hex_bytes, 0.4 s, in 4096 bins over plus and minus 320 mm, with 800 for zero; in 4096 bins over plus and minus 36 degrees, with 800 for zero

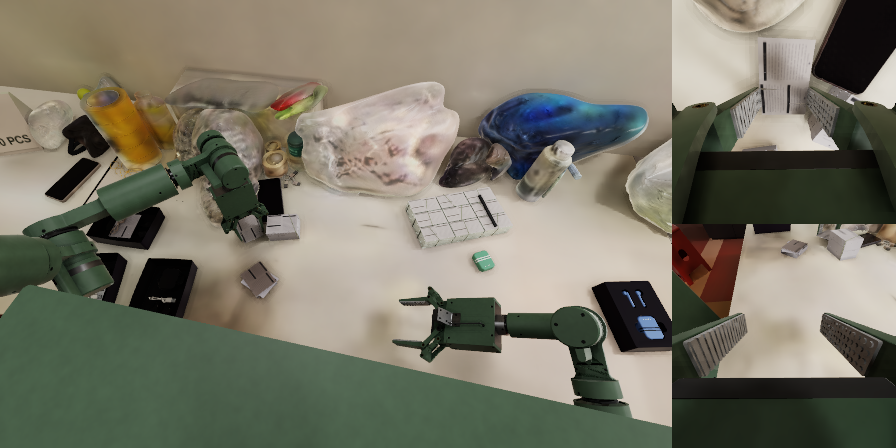R 142 743 196, -74 64 19, 26 0 97, 85. L -250 802 472, 0 100 0, 86 0 52, 57. Base. Head 12 58. Camera 828, 0 85 53, 100 0 0

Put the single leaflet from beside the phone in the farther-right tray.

8008008008008008000237FF800765800800800627800800800800800
